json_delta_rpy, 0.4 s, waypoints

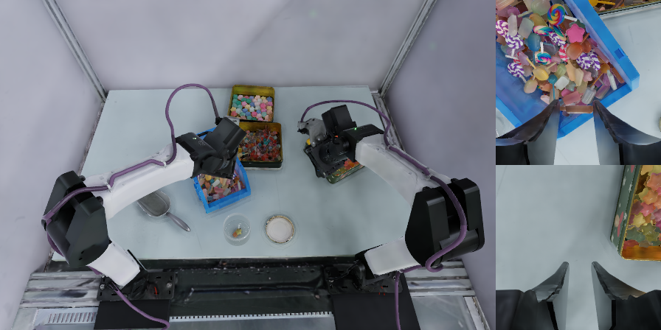R 297 -221 114, 36 18 -91, 56 -83 5, 22. L 289 74 148, 57 -9 -81, -22 -97 -4, 31. Camera -142 16 859, 53 -2 -85, -3 -100 1

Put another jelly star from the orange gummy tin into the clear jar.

{"right": {"position": {"x": 51.9, "y": -49.6, "z": -0.1}, "rotation": {"roll": -0.7, "pitch": -3.5, "yaw": -15.5}}, "left": {"position": {"x": -62.5, "y": -14.3, "z": 9.3}, "rotation": {"roll": 1.2, "pitch": 7.5, "yaw": -13.9}, "grip": 0.00}}
